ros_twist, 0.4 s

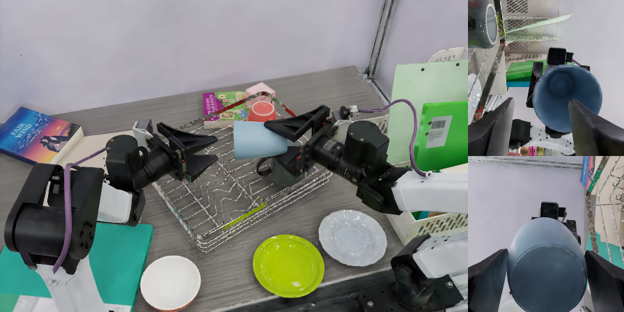R 291 -95 242, 84 54 -2, 3 -9 -100, 68. L 322 30 209, 46 -89 0, 3 1 100, 48. Camera -348 148 890, 67 -17 -72, -24 -97 0

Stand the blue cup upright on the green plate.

right_twist: {linear: {x: 0.000, y: 0.000, z: 0.000}, angular: {x: 0.00, y: 0.00, z: 0.00}}
right_gripper: {position: 0.027}
left_twist: {linear: {x: -0.001, y: -0.030, z: -0.018}, angular: {x: -0.01, y: 0.00, z: -0.01}}
left_gripper: {position: 0.048}
